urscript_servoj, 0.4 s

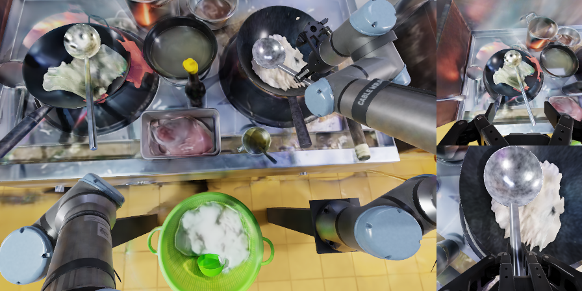R joints -66 -96 -128 -35 93 -13, 486 -316 152, 16 12 -98, 59 -81 0, 20. L joints -45 -54 -111 -86 70 42, 376 455 485, 47 -3 -88, -2 -100 2, 87. Camera 81 -1 823, 26 -4 -97, -5 -100 3
servoj([-1.1528, -1.6724, -2.2301, -0.6160, 1.6166, -0.2182]) # right
rq_move(196) # right
servoj([-0.7855, -0.9437, -1.9360, -1.5003, 1.2137, 0.7385]) # left
rq_move(2) # left

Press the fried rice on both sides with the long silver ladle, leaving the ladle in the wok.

servoj([-1.1509, -1.6940, -2.2235, -0.6240, 1.6140, -0.2138]) # right
rq_move(255) # right
